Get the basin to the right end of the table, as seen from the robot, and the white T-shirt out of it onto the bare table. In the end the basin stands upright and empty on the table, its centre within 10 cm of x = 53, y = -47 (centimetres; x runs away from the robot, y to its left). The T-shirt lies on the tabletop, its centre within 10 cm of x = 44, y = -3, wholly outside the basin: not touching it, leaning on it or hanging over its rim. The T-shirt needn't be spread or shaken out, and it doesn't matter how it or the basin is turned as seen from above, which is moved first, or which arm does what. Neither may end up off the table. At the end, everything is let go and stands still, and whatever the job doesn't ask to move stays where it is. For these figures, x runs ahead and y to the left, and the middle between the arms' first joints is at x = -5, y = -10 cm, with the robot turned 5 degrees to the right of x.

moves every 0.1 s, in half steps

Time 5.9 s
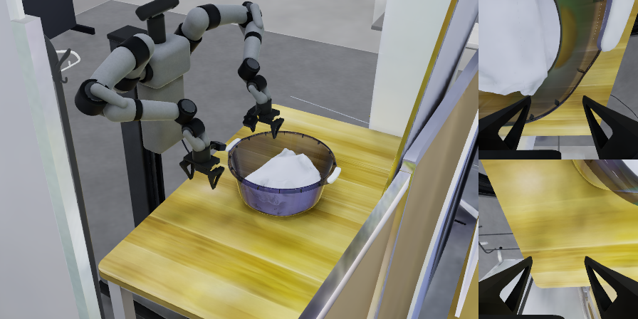C535 R471782614499600500583501445089e398694596 L523781688503600499416503555089e507695764

R505490508499486496500 L500476500
R510484515500472493500 L501450502
R506478517498466494500 L508428490500512500500
R504480514498470494500e490460514 L515424483501524497500
R502488511499482496500e497464514 L513450487501518497500e482450495
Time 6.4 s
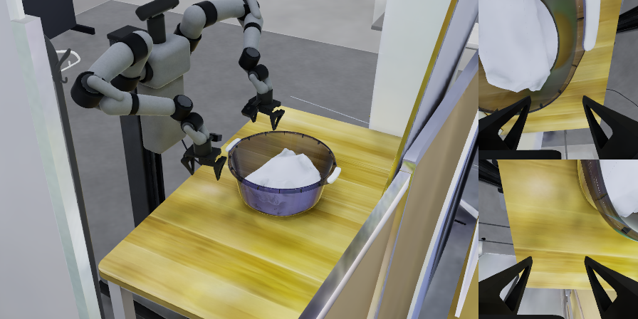C535 R474779618505600500594496465089e396689598 L523771686501600499421502562089e505688765

R509484503498482494478 L527472473501520497460e500468478
R514480510497472492478 L538486452502526499460
R503488512499478496488 L528486451499524498474
R499488510498482497500 L526492452499524498495
R503486512498474494500e495472515 L533498448503528501500
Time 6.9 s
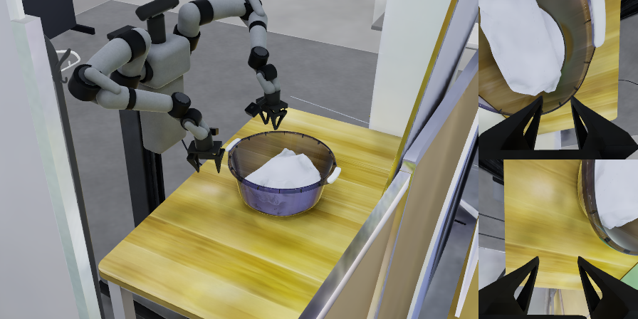C535 R476774621511599501598489485066e394684600 L531766677501600499436501577048e508686759

R503488512499478496500e500470514 L533496455501520497500
R509484503498482494500 L522500453500524500500
R518478512497474492500 L526504448501530502500
R508488512499480496500 L530500454500520500500
R505488508499480496500 L524500453500522500500
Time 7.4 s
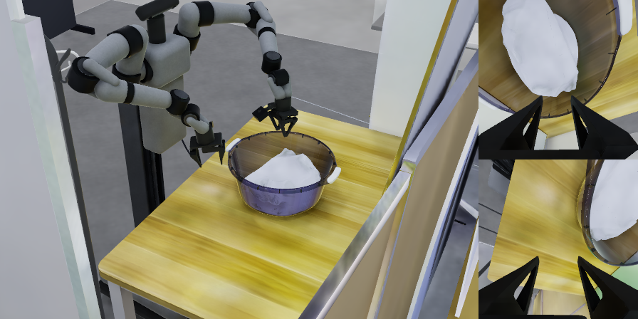C535 R478771623515599502599485503066e393680602 L538765665502600498451502587048e514690750

R505484511498474494500e496478512 L529502445503530501500
R506484506498480494500e500478512 L528500455502522499500e515510457
R509486503498484494500 L517500460501520502500e513506461
R510488512499482496500 L518500462501522502500
R508490512499482496500 L524498460500518500500
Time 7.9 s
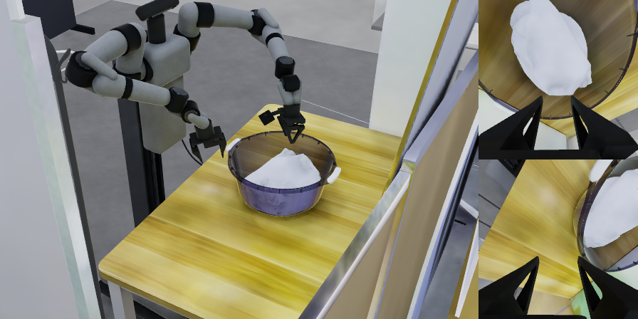C535 R479767626518598505596481521066e392677604 L544765655500600500469500595048e517693741

R508492505498486494500 L514500467500516500500
R506496501499492496500 L509506477503512501500
Re507486507 L512504482502510499500
R502500496e510484508 L511500483500508500500
L508500487500506500500e500492478
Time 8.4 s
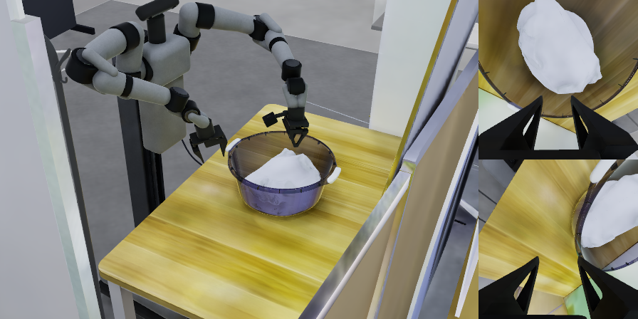C535 R480766626521598505594479528066e392675606 L548765649500600500480500598048e519696734

R502500503 L508502490502506499500e499488479
R498502504 L504500488501506497500
L502498484499506498500
L504498488500506500500
L508500490
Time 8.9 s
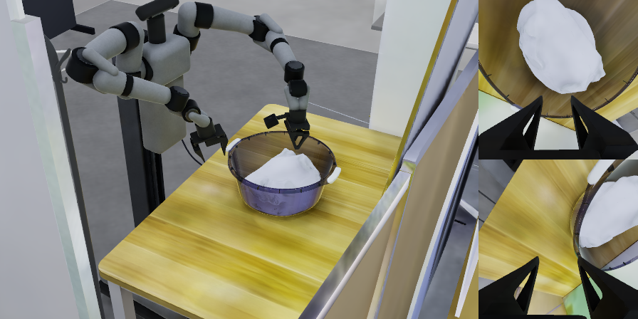C535 R481766626521598505593478528066e393674606 L549765647500600500484500599048e519695731

Re508490505 L506498494
Re508490505 Le498490494
R503496498 Le498490497
R504496499
R501502497
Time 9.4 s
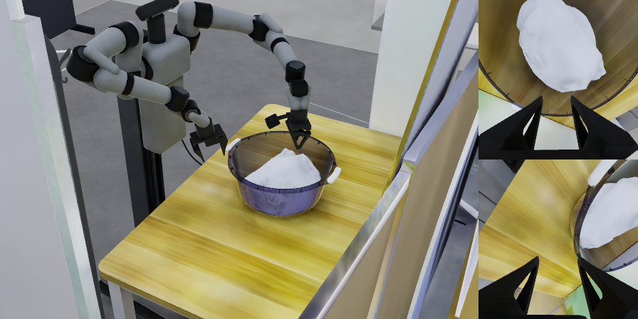C535 R480766627521598506593478528066e393673606 L550765647500600501484499599048e519694730

hold
hold
hold
hold
hold
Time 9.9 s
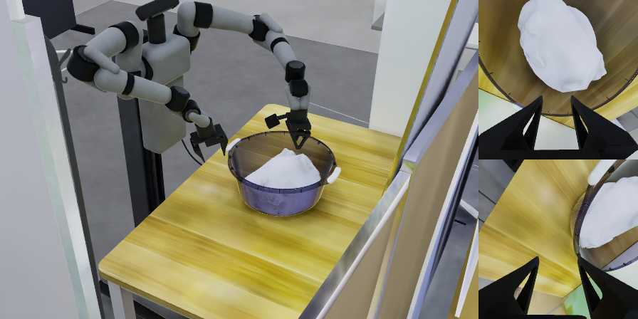C535 R481766627521598506593478528066e393673606 L550765646500600500484500599048e519695730

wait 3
L497528502
L494554506
L492576510
L492582513501496502500
L495580510
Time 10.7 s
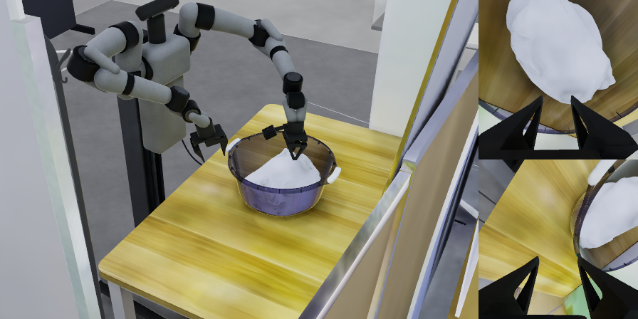C535 R481766627521598506593478528066e394673606 L547778647499600499485500599048e519700729

L495578508
L497580507
L498560504
L501548504
L501546502
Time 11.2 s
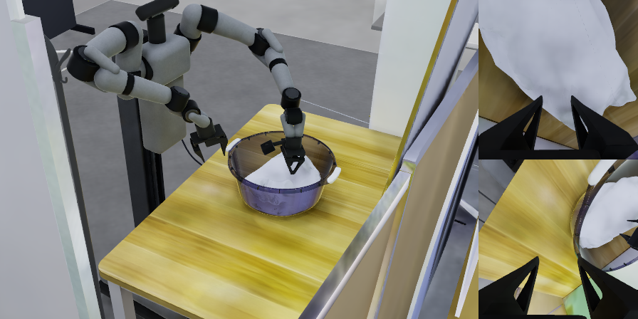C535 R481766627521598506593478528066e394673606 L547793648499600499484500599048e520707728

L501532502501498497460
L498518504502498499460
L501508504502500499465
L499508506502500499485
L501508504502500499492
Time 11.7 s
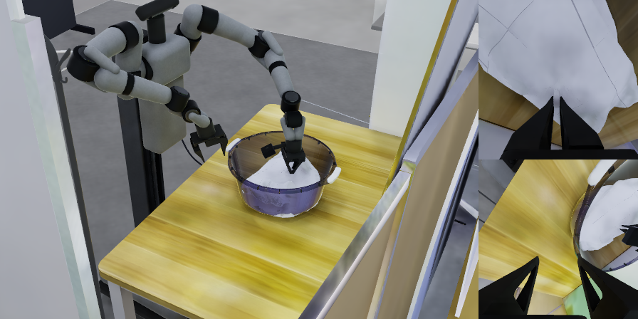C535 R481766627521598506593478528066e394673606 L547795647500600499483501599009e520708727

L501508504502500499492
L499506503500500500492
L498480504
L499454503
L500416500
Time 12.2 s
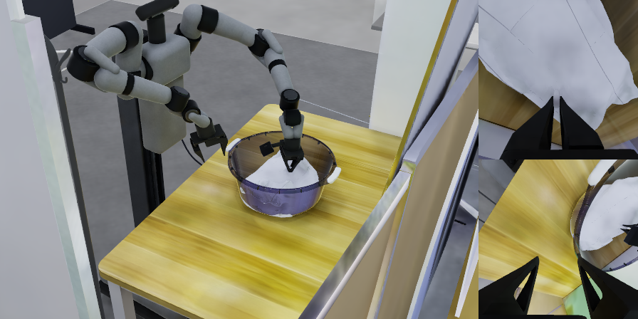C535 R481766627521598506593478528066e394673606 L546792648499600500484500599009e520706728

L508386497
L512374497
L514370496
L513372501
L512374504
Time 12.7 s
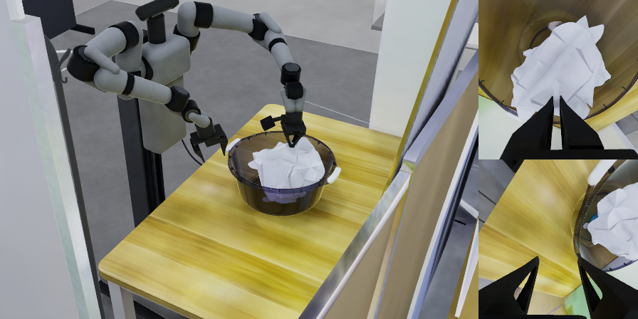C535 R481766627521598506593478528066e394673606 L546766649499600500483499599004e518693733

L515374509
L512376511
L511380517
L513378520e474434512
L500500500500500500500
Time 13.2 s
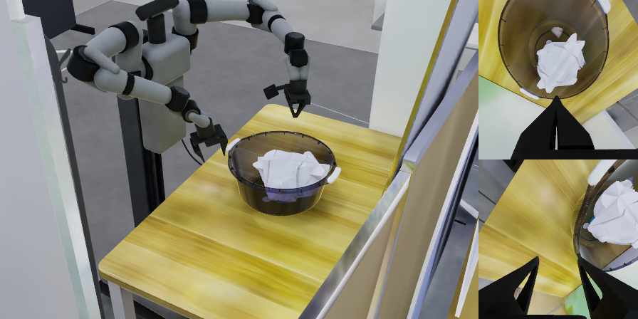C535 R481766627521598506593478528066e394673606 L548742652499600500484500599000e515682737

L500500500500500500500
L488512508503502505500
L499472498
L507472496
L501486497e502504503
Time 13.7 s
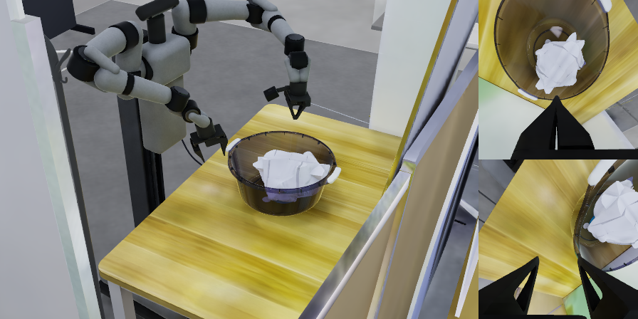C535 R481766627521598506593478528066e394673606 L548743652499600500483500599000e515681737

L501486497e502506503
L502488499
L504494502
L501496502
hold
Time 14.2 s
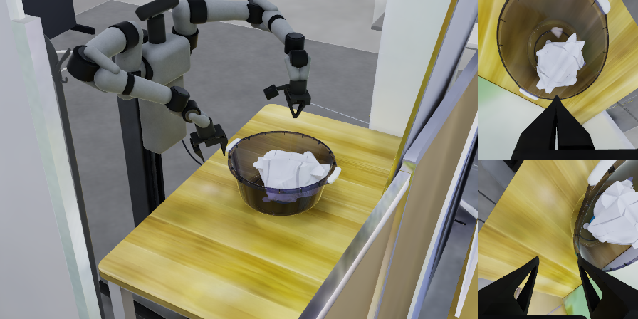C535 R481766627521598506593478528066e394673606 L548742652498600500484500599000e515682737

L502496499
hold
hold
hold
hold
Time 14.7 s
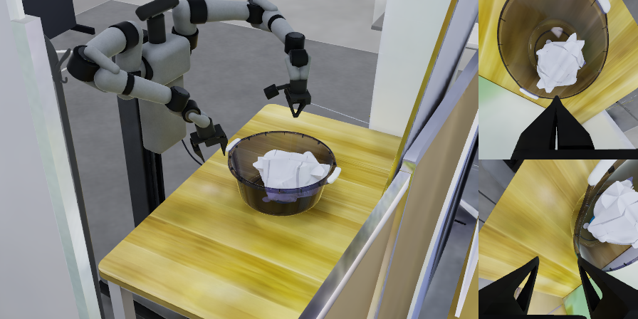C535 R481766627521598506593478528066e394673606 L548742652499600500484500599000e515682738

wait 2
L504520507493488497540
L511542514487476494540
L517562527483468492540
L522566534483466492520
L520562530482466490507
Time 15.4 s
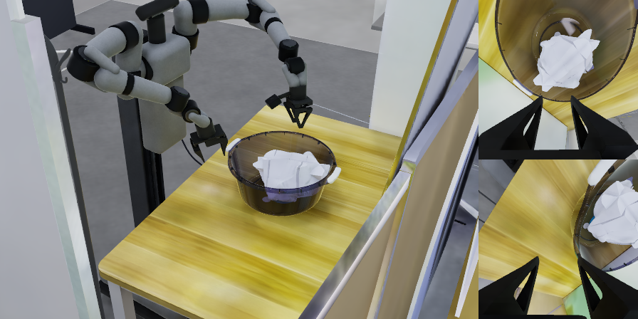C535 R481766627521598506593478528066e394673606 L551752656507599487463514592048e513683744

L520560527481466489500
L519564528482466490500
L519566528483466492500
L519570521490478495500
L511572514494490499500
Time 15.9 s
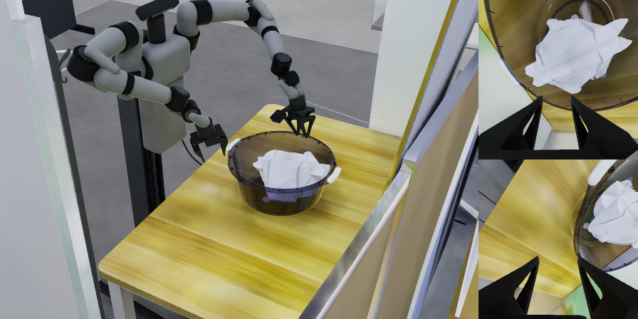C535 R481766627521598506593478528066e394673606 L556767661518596477443530577048e513688750

L513566508497494499500
L507542503
L503534498
L506532494
L507534496
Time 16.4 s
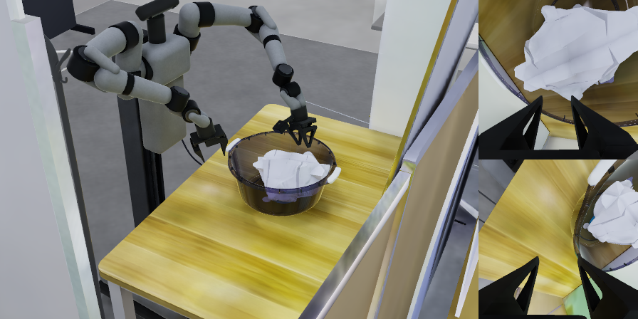C535 R481766627521598506593478528066e394673606 L558777661519595477442530576048e515693748

L504528495
L503522493
L504518495
L502516496
L503514498
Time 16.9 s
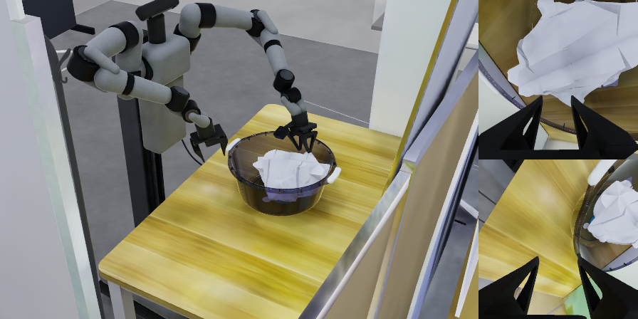C535 R481766627521598506593478528066e394673606 L559781660519595477442530575048e516696746

L502514496
L502514496
L502514496
L501510497499500498460
L499506498499500498460
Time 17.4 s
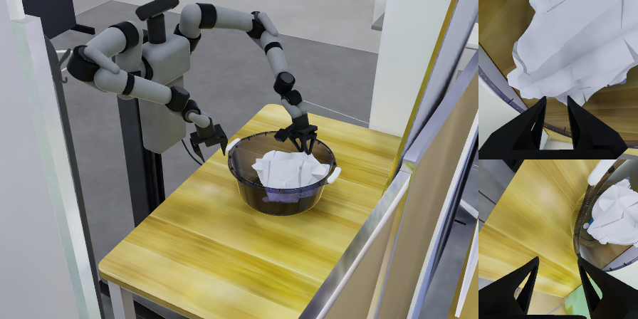C535 R481766627521598506593478528066e394673606 L560783660520595477442530575035e516697745

L497504499498500501465
L497506499499500503485
L495508503
L494508502
L497508502
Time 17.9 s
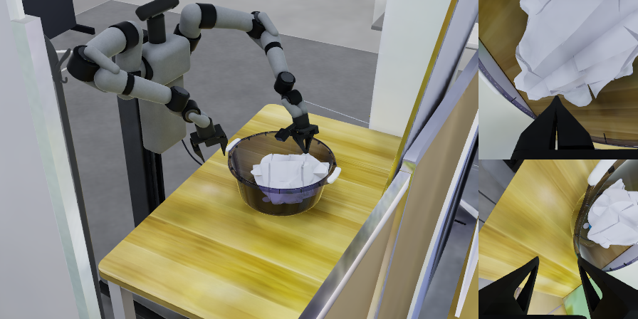C535 R481766627521598506593478528066e394673606 L560782659520595476442531575000e516697745

L495508503
L495506503
L494506502
L497506502
L497504502
L497504502
hold
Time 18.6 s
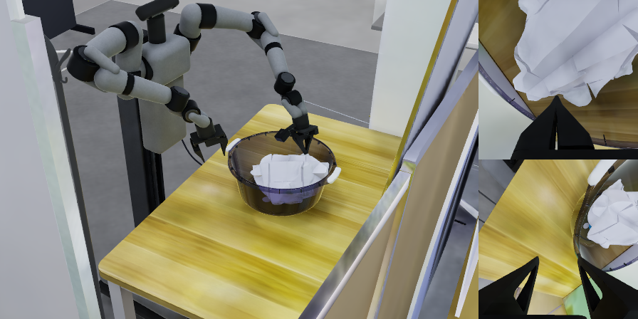C535 R481766627521598506593478528066e394673606 L560783660520595476442531575000e516698745

hold
hold
hold
hold
hold
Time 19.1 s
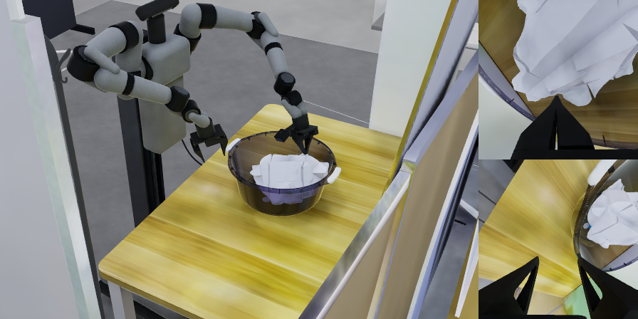C535 R481766627521598506593478528066e394673606 L560783660520595476442531575000e516698745

hold
hold
hold
L496474505
L492448513
L487418513501500497540
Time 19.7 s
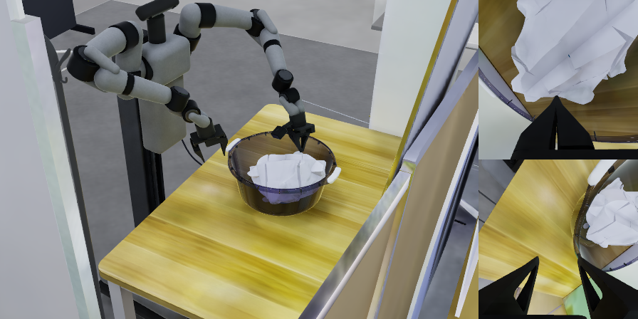C535 R481766627521598506593478528066e394673606 L556780661516596477442528576004e515695747

L494396509498500494540
L492398498497498492540
L490414495498498494520
L497446492498500494507
L508470495498500494500
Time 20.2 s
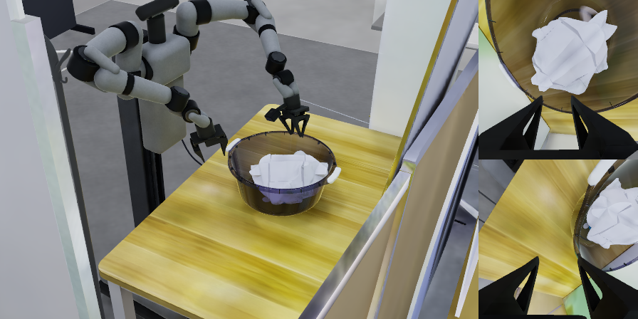C535 R481766627521598506593478528066e394673606 L551765661517596476442529576048e512686752

L512482497
L513482498
L513482498
L513484498
L512484497
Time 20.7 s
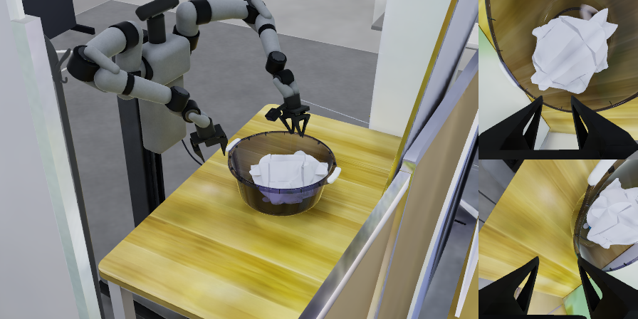C535 R481766627521598506593478528066e394673606 L551765662518596476442529576048e511686752

L508488497
L505492497
L503494498
L502496499
hold
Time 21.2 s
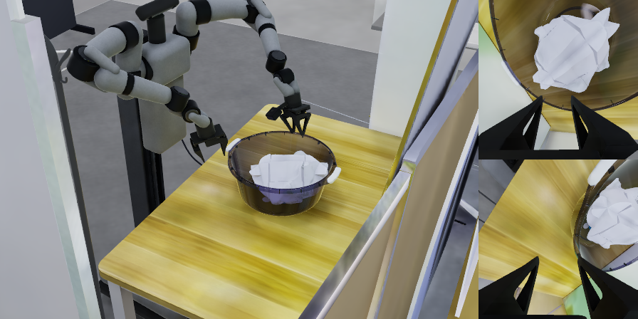C535 R481766627521598506593478528066e394673606 L552763661519595476442530576048e511686752

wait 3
L499516510489494498500
L496532519479488497500
L490548528476486499500
L485552529479488504500
L486542523482492502500
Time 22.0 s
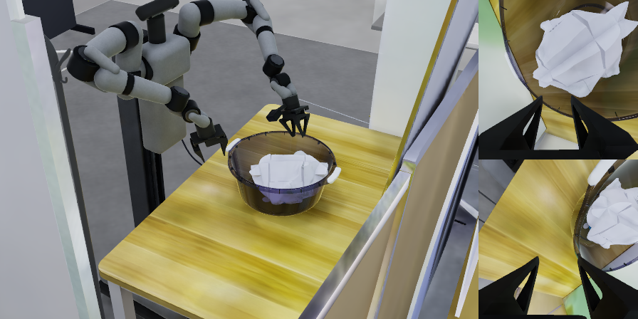C535 R481766627521598506593478528066e394673606 L553769665526589462438545564048e509688758

L488526515488494500500
L485524510491496504500
L485522507491496504500
L489522509492496503500
L485522507492498503500
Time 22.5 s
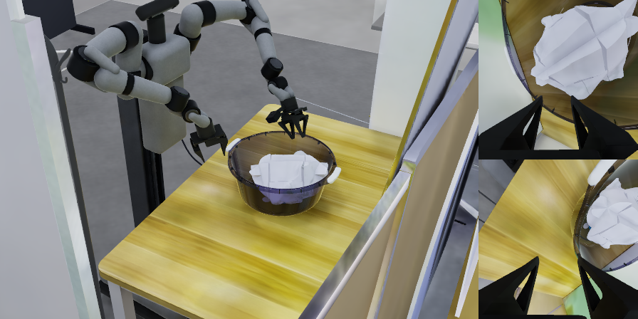C535 R481766627521598506593478528066e394673606 L553772668529585457436551558048e508689761

L484520505492498503500
L485520507492498503500
L487520506492498503500
L486518504493498504500
L485514503496498505500
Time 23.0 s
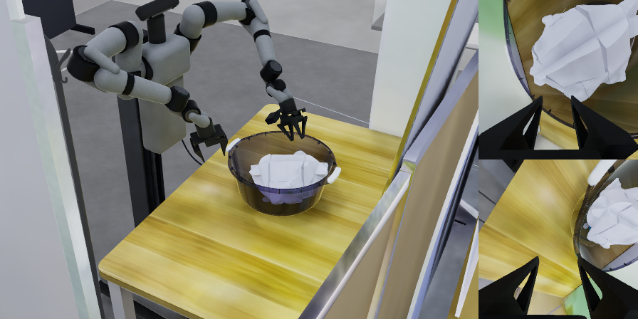C535 R481766627521598506593478528066e394673606 L553774669530583453435554554048e507691762

L488510500
L488508500
L488510500
L490510499
L492508498
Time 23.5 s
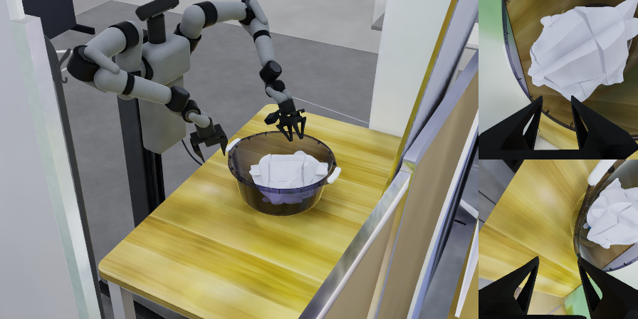C535 R481766627521598506593478528066e394673606 L552775670530583453434554553048e507691763

L494502499
hold
hold
hold
hold
L501520490
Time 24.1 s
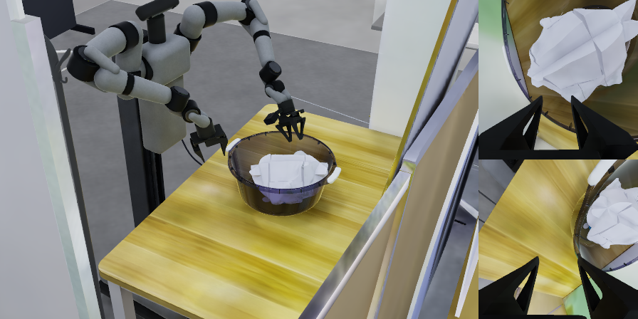C535 R481766627521598506593478528066e394673606 L551775669529583452434554553048e507691763

L504536483
L503536486
L508524487
L515520490
L513520491
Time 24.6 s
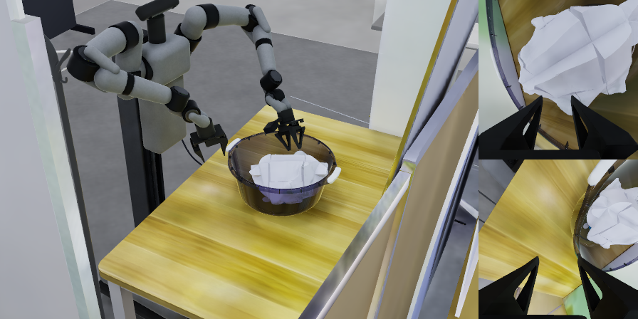C535 R481766627521598506593478528066e394673606 L550784666527583452433552553048e510696759

L512508492
L513504491
L515504493
L516506495
L513506494
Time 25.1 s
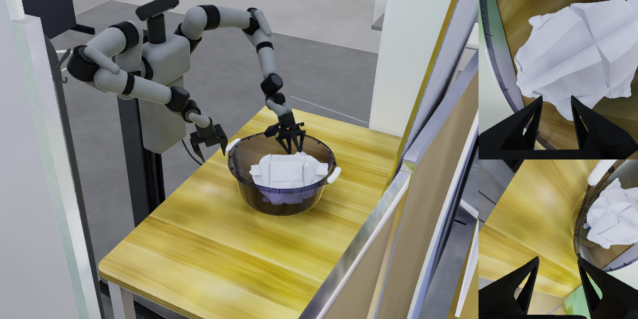C535 R481766627521598506593478528066e394673606 L551786665527583452433552553048e512699757

L513506494
L510508493
L509506496
L509502499502500499460
L506500501502500499460
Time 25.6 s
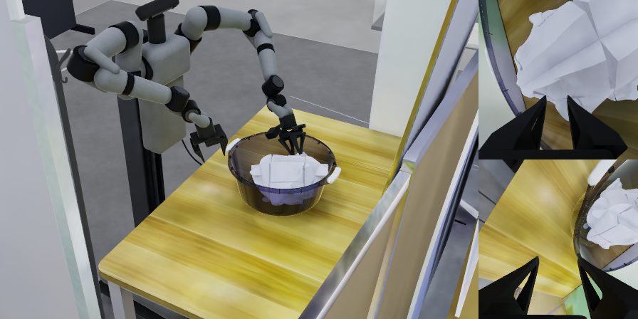C535 R481766627521598506593478528066e394673606 L553787664528583452434553553025e512700756

L504500499502500499465
L504500499502500499485
L504500499502500499492
L504500502502500499492
L504500502502500499492
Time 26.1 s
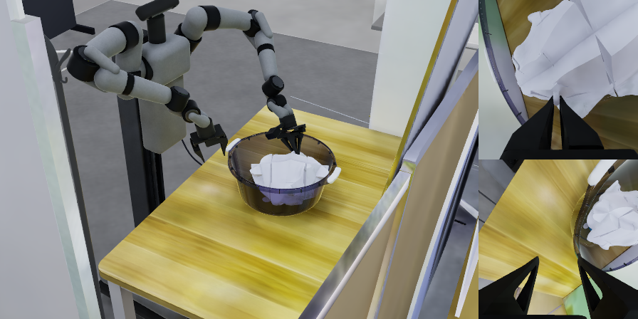C535 R481766627521598506593478528066e394673606 L553787664528583452434553553009e512700756

hold
hold
hold
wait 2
L502474499
L502450499
